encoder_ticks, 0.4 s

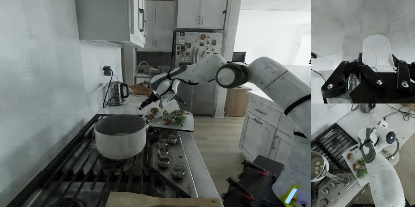R joints 3 53 -1 -70 50 161 -64, 901 41 38, 65 28 -70, -39 92 0, 62. Camera 51 754 421, 67 -68 -30, -70 -71 2
2079,2656,2039,1251,2617,3876,1321,62

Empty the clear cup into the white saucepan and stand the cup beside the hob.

2082,2654,2034,1250,2612,3869,1330,87
